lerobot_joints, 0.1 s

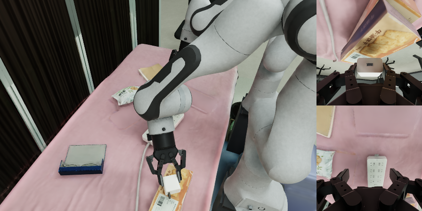R joints -6 -20 18 -157 39 140 39, 389 -127 195, 8 33 -94, -98 21 -1, 85. L joints 19 -8 -20 -159 38 114 -18, 252 377 141, -43 60 -68, -81 -59 0, 48. Camera 148 724 827, 28 -66 -69, -92 -39 0
{"right_j1.pos": -5.9, "right_j2.pos": -19.8, "right_j3.pos": 18.1, "right_j4.pos": -157.1, "right_j5.pos": 39.4, "right_j6.pos": 140.2, "right_j7.pos": 38.5, "right_grip.pos": 99, "left_j1.pos": 19.2, "left_j2.pos": -8.0, "left_j3.pos": -19.9, "left_j4.pos": -158.6, "left_j5.pos": 37.5, "left_j6.pos": 113.7, "left_j7.pos": -18.1, "left_grip.pos": 56}

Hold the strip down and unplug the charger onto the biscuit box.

{"right_j1.pos": -5.9, "right_j2.pos": -18.6, "right_j3.pos": 18.1, "right_j4.pos": -156.5, "right_j5.pos": 39.4, "right_j6.pos": 140.4, "right_j7.pos": 38.4, "right_grip.pos": 100, "left_j1.pos": 19.8, "left_j2.pos": -2.3, "left_j3.pos": -20.2, "left_j4.pos": -156.3, "left_j5.pos": 40.1, "left_j6.pos": 112.5, "left_j7.pos": -23.0, "left_grip.pos": 9}
